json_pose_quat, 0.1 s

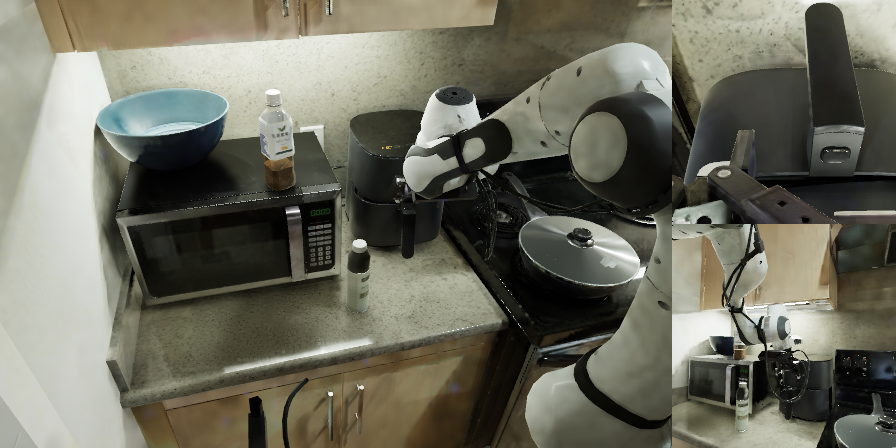R 659 11 153, 34 -4 -94, 11 99 0, 88. Camera -192 411 770, 79 -18 -59, -22 -97 0
{"arm": {"position": [0.659, 0.011, 0.153], "rotation": [0.175, 0.054, 0.983, -0.010], "gripper": 0.088}}

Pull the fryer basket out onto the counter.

{"arm": {"position": [0.666, 0.011, 0.146], "rotation": [0.176, 0.052, 0.983, -0.009]}}
